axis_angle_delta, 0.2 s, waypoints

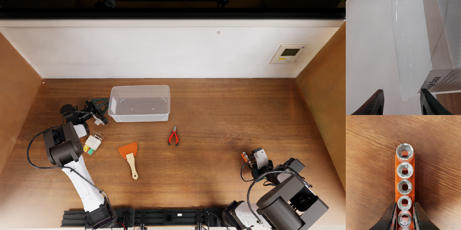R 221 -392 16, 51 24 -83, 39 -92 -2, 17. L 529 323 101, 61 -79 0, -1 0 -100, 35. Camera 26 -8 896, 47 -1 -88, -1 -100 1

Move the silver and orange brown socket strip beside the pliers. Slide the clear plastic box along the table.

right position: 0.0 0.0 0.0; rotation: 0.74 -0.59 0.33 0.1; gripper: 0.0
left position: -0.2 -1.0 -0.5; rotation: -0.48 0.86 0.19 1.0; gripper: 3.4
